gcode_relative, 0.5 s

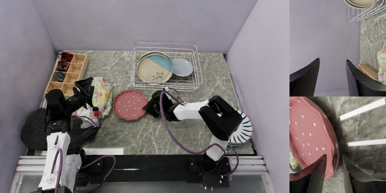R 297 -10 25, 59 37 -72, -27 -75 -60, 31. L 282 240 277, 70 -70 -12, -17 0 -99, 50. Camera -187 50 964, 51 -4 -86, -1 -100 4

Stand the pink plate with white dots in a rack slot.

T1 G91 G1 X-0.4 Y-0.5 Z-0.4 A0.1 B0.0 C0.1 S18.8
T2 G91 G1 X0.0 Y0.0 Z0.0 A0.0 B0.0 C0.0 S49.8
